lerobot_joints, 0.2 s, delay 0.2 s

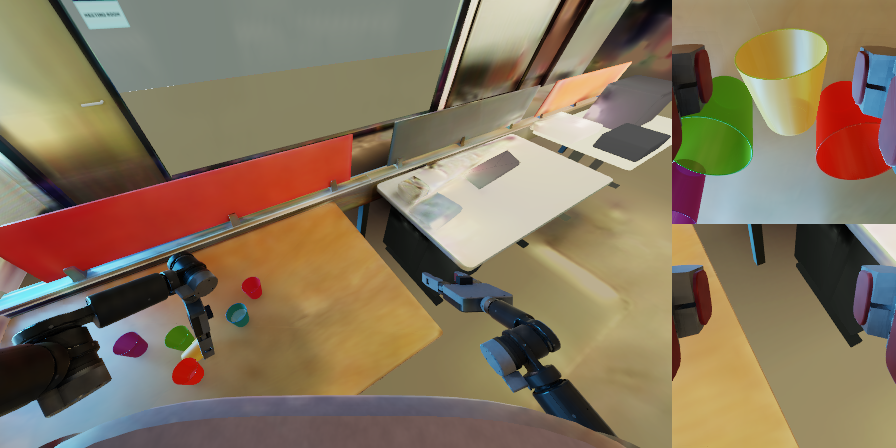R joints -108 92 -112 109 -27 -49 -156, 529 -399 205, 72 1 -69, 1 -100 -1, 105. L joints -118 -78 146 -53 -28 79 15, 347 487 72, -16 21 -97, -80 -60 0, 106. Torso joints 283. Base. Camera 78 2 972, 69 0 -73, 0 -100 0
{"right_j1.pos": -108.1, "right_j2.pos": 92.0, "right_j3.pos": -112.3, "right_j4.pos": 108.9, "right_j5.pos": -26.6, "right_j6.pos": -49.5, "right_j7.pos": -155.5, "right_grip.pos": 99, "left_j1.pos": -117.7, "left_j2.pos": -78.3, "left_j3.pos": 145.8, "left_j4.pos": -52.6, "left_j5.pos": -28.3, "left_j6.pos": 78.7, "left_j7.pos": 14.7, "left_grip.pos": 100, "t1.pos": 283.4, "forward.pos": 0.0, "left.pos": 0.0, "turn_left.pos": 0.0}

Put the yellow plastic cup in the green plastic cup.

{"right_j1.pos": -108.1, "right_j2.pos": 92.0, "right_j3.pos": -112.3, "right_j4.pos": 108.9, "right_j5.pos": -26.6, "right_j6.pos": -49.5, "right_j7.pos": -155.5, "right_grip.pos": 99, "left_j1.pos": -117.2, "left_j2.pos": -81.0, "left_j3.pos": 145.8, "left_j4.pos": -43.3, "left_j5.pos": -27.6, "left_j6.pos": 71.6, "left_j7.pos": 17.3, "left_grip.pos": 100, "t1.pos": 283.4, "forward.pos": 0.0, "left.pos": 0.0, "turn_left.pos": 0.0}
